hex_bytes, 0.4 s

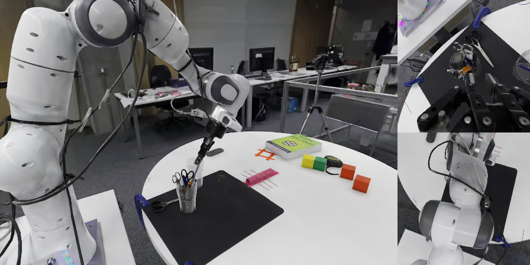R -17 402 729, -50 83 -24, 12 33 94, 24. Camera 579, -1 37 93, 100 3 0

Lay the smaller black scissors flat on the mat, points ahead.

800808805800800800B98
